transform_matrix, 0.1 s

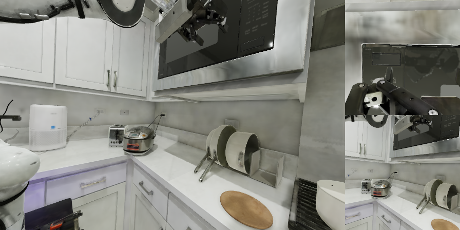R 504 -413 634, 95 -16 -26, 16 99 0, 87. Camera 137 -624 380, 69 72 -3, 72 -69 7
matrix: -0.258 0.164 0.952 0.504 0.041 0.987 -0.158 -0.413 -0.965 -0.002 -0.261 0.634; gripper: 0.087

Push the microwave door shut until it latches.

matrix: -0.259 0.169 0.951 0.506 0.042 0.986 -0.163 -0.413 -0.965 -0.003 -0.262 0.635
